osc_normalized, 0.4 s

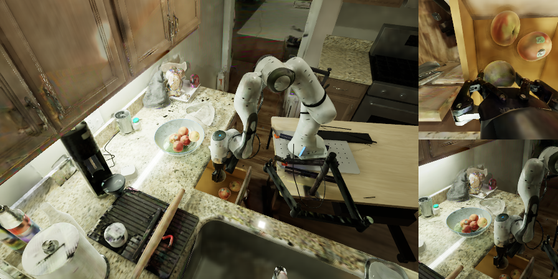R 470 177 -113, -4 -2 -100, 32 95 -3, 82. Camera 439 1014 1027, 8 -71 -70, -99 -11 0

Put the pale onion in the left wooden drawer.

[0.000, -0.002, 0.005, 0.000, -0.005, -0.003, 0.04]
